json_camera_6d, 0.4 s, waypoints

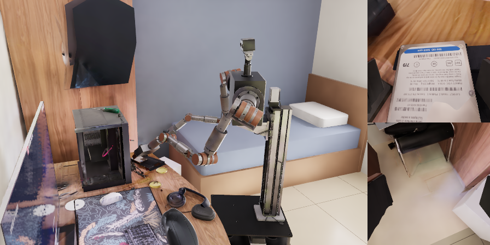R -175 140 2659, -74 62 24, 4 -33 94, 72. L -300 222 2161, -60 47 65, 68 -13 72, 72. Base. Camera 988, 0 -94 -34
{"right": {"position": [-0.175, 0.140, 2.659], "rotation": [-0.667, -0.712, -0.219, 0.038, -0.326, 0.945], "gripper": 0.072}, "left": {"position": [-0.300, 0.222, 2.161], "rotation": [-0.419, -0.875, 0.240, 0.678, -0.126, 0.724], "gripper": 0.072}, "base": [0.000, 0.000, 0.000]}

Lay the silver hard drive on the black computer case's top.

{"right": {"position": [-0.175, 0.141, 2.660], "rotation": [-0.666, -0.713, -0.218, 0.039, -0.326, 0.945], "gripper": 0.072}, "left": {"position": [-0.303, 0.225, 2.160], "rotation": [-0.415, -0.877, 0.243, 0.679, -0.121, 0.724], "gripper": 0.072}, "base": [0.000, 0.000, 0.000]}
